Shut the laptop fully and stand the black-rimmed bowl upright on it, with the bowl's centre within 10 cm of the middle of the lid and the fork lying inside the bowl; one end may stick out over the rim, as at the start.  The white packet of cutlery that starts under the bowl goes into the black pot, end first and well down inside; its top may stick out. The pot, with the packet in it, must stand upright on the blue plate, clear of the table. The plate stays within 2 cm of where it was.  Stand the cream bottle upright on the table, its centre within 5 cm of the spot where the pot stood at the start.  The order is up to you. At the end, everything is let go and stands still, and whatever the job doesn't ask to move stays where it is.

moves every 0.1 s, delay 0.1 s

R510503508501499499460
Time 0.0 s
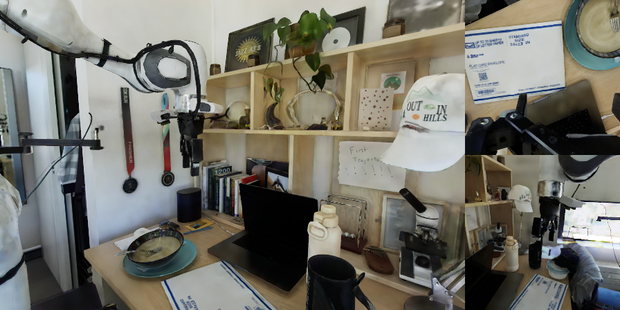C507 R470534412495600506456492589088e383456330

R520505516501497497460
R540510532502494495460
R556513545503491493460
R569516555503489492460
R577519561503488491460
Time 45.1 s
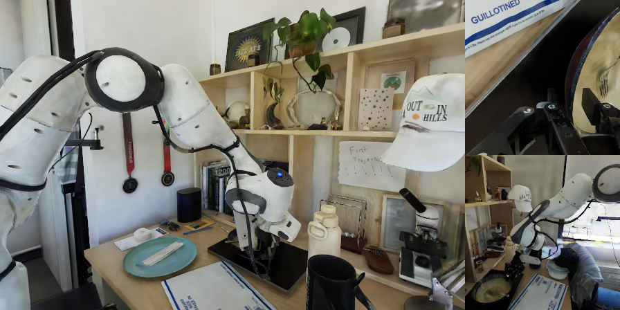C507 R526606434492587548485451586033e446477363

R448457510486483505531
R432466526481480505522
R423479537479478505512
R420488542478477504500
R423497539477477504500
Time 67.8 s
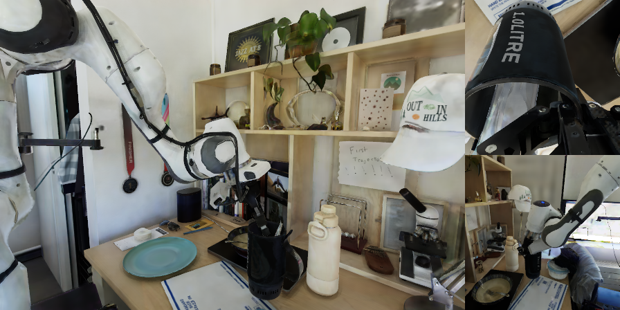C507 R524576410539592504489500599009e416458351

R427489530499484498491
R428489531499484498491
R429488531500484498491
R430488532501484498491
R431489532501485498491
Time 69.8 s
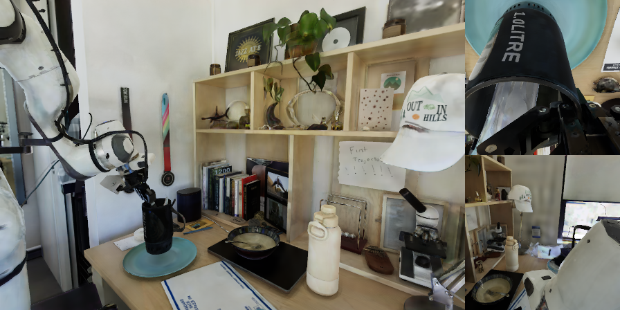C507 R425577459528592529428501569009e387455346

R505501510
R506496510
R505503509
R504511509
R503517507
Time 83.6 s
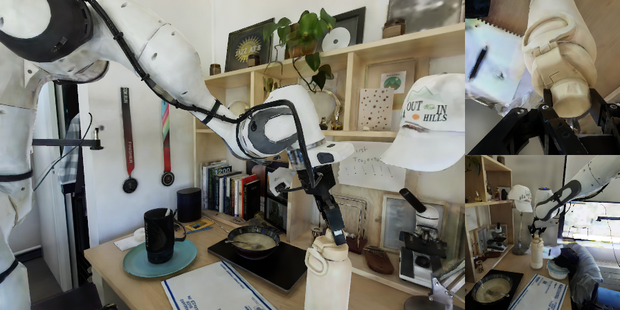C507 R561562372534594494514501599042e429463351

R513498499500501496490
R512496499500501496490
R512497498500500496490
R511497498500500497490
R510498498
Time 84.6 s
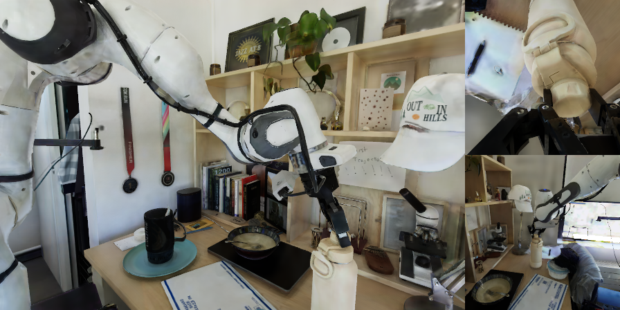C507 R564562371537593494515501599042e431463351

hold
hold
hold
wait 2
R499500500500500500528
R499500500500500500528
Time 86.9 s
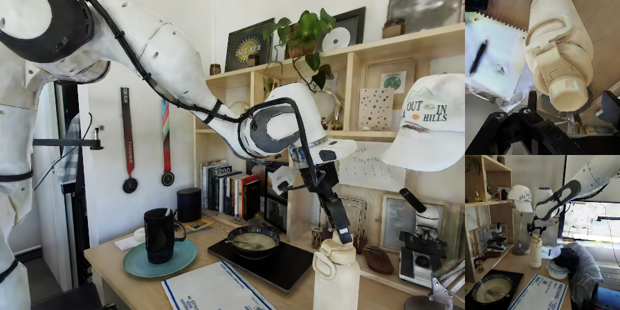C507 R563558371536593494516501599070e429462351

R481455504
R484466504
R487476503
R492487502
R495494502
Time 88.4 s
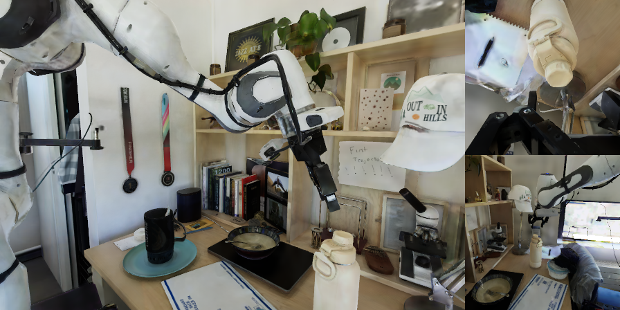C507 R557543373536593494515501599070e420458347

hold
hold
hold
hold
hold
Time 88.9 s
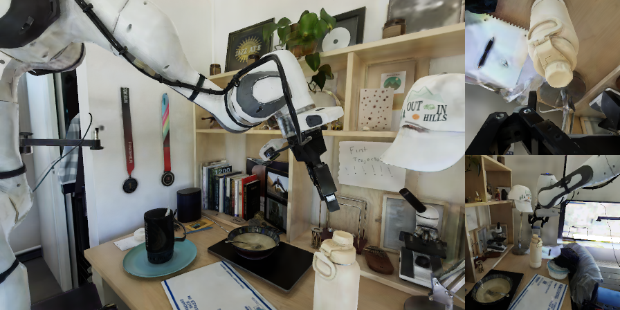C507 R557543373536593494515501599070e420458347

hold
hold
hold
hold
hold
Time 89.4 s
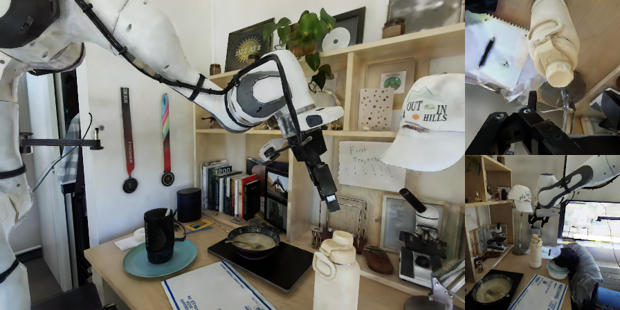C507 R557543373536593494516501599070e420458347

done
